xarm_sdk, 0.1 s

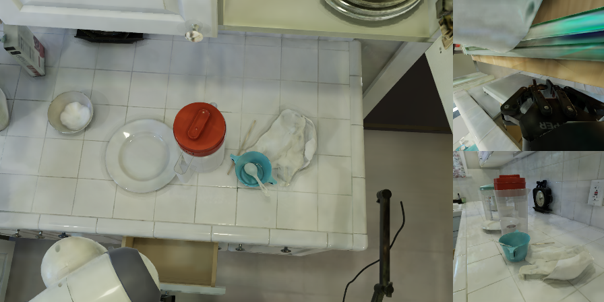R 149 45 78, 3 -57 -82, 3 82 -57, 32. Camera 229 -123 1378, 27 0 -96, 2 -100 0
arm.set_servo_cartesian([149.4, 44.8, 78.0, -145.4, 2.4, 179.6])
arm.set_gripper_position(311)

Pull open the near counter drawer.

arm.set_servo_cartesian([147.1, 46.5, 81.0, -145.9, 2.9, 179.5])
arm.set_gripper_position(0)
